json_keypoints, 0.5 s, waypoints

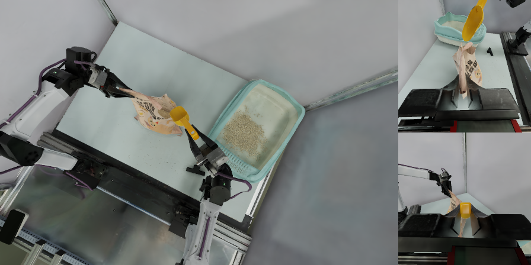R 364 -126 369, 47 83 30, 87 -49 0, 21. L 405 167 249, 19 -96 -19, -98 -19 1, 15. Camera 313 -176 907, 11 4 -99, 44 -90 1
{"right": {"points": [308.1, -225.3, 333.0, 346.4, -115.5, 369.1, 382.4, -135.8, 369.0]}, "left": {"points": [382.4, 282.8, 271.4, 388.1, 163.7, 249.3, 422.3, 170.5, 249.1]}}

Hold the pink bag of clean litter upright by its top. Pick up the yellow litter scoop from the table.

{"right": {"points": [307.4, -225.5, 334.4, 354.0, -120.5, 370.6, 371.4, -130.2, 370.8]}, "left": {"points": [380.8, 281.9, 272.7, 392.4, 163.8, 252.0, 412.1, 167.5, 252.0]}}
